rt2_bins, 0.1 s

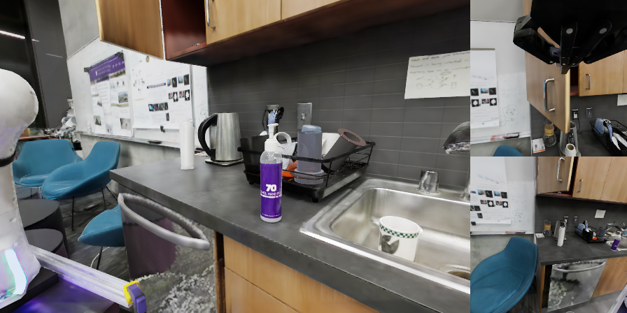R 406 258 688, 79 -43 -44, -48 -88 -1, 1. Camera -172 -570 240, 90 38 -19, 38 -92 -3

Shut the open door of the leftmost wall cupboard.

0 134 127 128 128 128 128 250
